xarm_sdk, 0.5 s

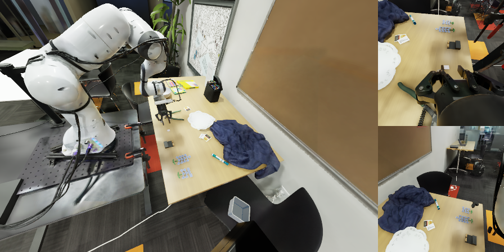R 392 153 60, 7 -75 -66, -100 -9 -1, 49. Camera 250 -507 754, 33 61 -73, 92 -37 10
arm.set_servo_cartesian([391.5, 153.4, 60.2, -179.5, -48.5, -85.4])
arm.set_gripper_position(479)

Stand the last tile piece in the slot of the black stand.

arm.set_servo_cartesian([396.2, 155.7, 49.3, -180.6, -48.0, -83.3])
arm.set_gripper_position(483)
